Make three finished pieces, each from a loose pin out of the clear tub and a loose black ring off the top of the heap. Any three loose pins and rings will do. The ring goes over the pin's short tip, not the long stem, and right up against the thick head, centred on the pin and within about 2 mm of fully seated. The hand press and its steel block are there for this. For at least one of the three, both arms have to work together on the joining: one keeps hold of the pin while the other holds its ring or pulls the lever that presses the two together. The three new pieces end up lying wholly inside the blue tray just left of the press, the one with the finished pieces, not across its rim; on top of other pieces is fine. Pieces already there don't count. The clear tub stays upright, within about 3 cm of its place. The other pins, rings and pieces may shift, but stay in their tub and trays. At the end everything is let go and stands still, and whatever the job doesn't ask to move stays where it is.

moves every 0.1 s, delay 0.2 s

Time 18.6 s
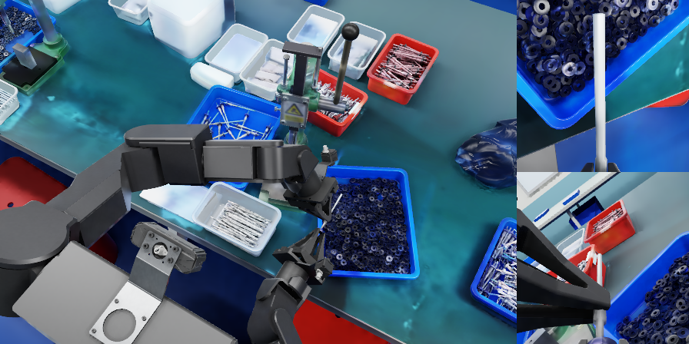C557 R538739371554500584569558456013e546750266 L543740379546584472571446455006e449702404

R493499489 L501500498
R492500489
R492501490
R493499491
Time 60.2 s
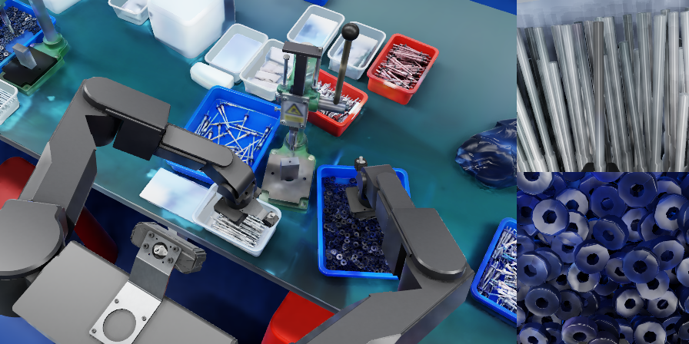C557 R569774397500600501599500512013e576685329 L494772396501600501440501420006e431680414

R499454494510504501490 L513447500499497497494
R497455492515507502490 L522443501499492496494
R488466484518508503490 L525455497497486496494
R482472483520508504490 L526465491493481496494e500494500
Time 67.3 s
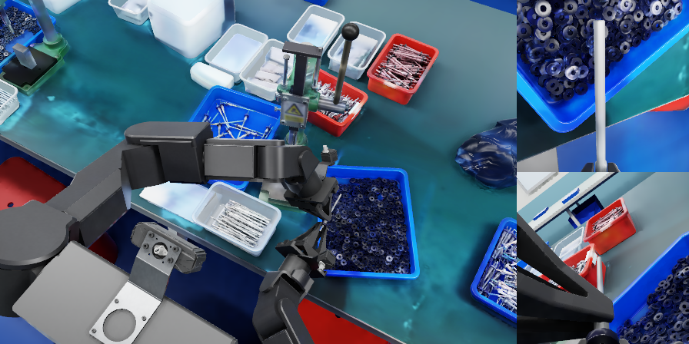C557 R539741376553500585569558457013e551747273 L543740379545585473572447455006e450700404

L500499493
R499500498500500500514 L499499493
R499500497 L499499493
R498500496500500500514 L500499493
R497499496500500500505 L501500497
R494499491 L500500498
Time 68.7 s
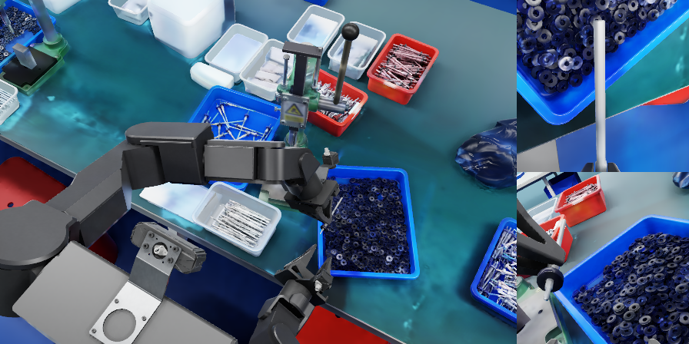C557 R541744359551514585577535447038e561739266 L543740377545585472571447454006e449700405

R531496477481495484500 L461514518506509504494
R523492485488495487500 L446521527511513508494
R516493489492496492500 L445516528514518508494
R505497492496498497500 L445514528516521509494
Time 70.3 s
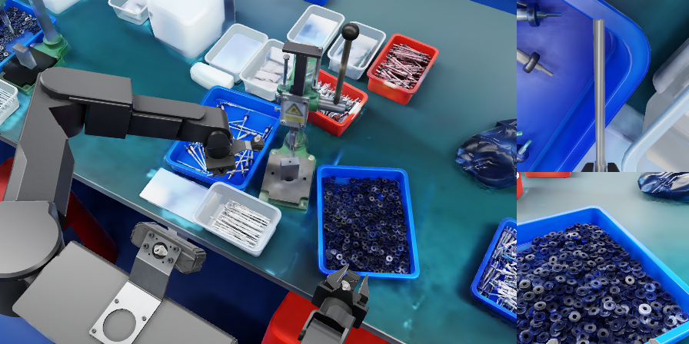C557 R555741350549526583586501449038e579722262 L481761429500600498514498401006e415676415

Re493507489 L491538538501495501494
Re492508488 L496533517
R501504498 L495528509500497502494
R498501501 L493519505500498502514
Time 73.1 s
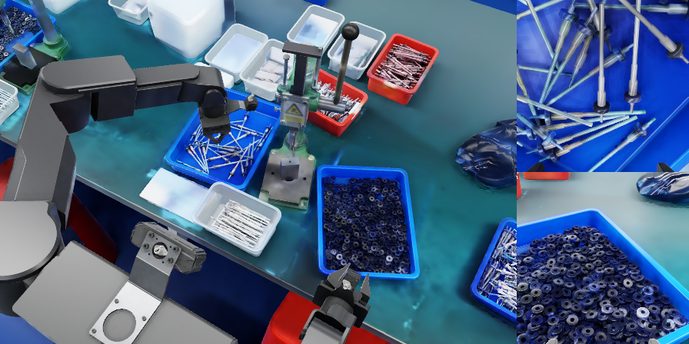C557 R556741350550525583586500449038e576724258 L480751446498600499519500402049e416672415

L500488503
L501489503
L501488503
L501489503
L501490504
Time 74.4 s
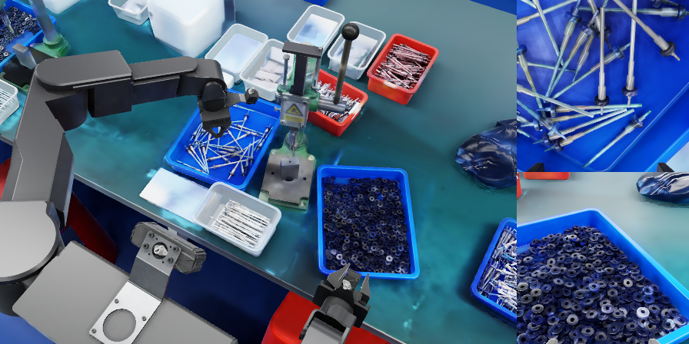C557 R556741350550525583586500449038e576724258 L480748446501600500520500402049e414670415

hold
hold
hold
hold
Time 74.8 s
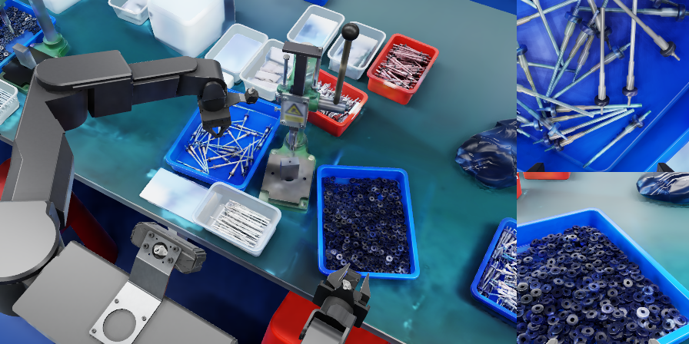C557 R556741350550525583586500449038e576724258 L480748446501600500520500402049e414670415

hold
hold
hold
hold
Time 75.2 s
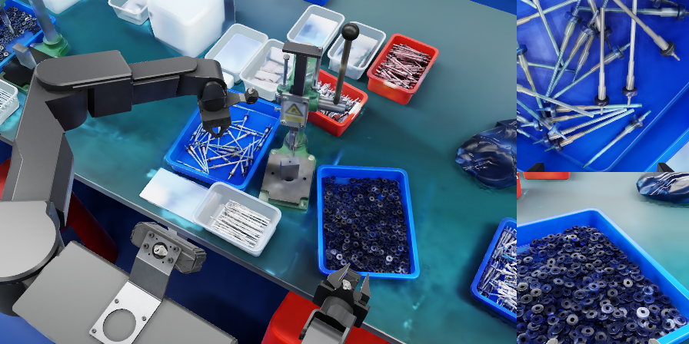C557 R556741350550525583586500449038e576724258 L480748446501600500520500402049e414670415

done
